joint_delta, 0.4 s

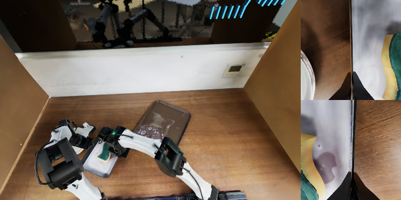R joints 60 136 120 -67 -2 85, 244 185 60, 2 12 -99, -40 -91 -12, 3. L joints 30 104 69 -54 22 51, 311 352 64, 18 -32 -93, -38 -89 23, 3. Camera -69 26 889, 65 -3 -76, -6 -100 -1

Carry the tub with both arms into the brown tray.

R454405411518505454497 L412451525493492404497
